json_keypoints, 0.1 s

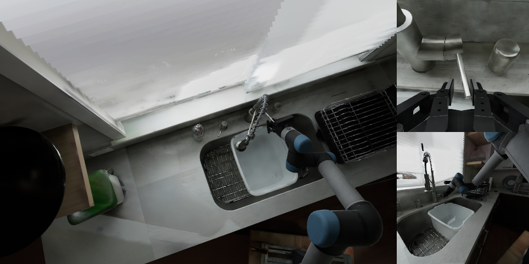R 751 287 69, 57 31 -76, 48 -88 0, 25. Camera 336 648 1353, 23 3 -97, 12 -99 0
{"arm": {"points": [682.4, 249.8, 160.3, 739.8, 306.5, 68.6, 761.4, 267.3, 68.8]}}

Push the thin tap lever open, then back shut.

{"arm": {"points": [677.8, 255.8, 161.3, 735.0, 313.0, 69.7, 756.8, 273.6, 69.8]}}
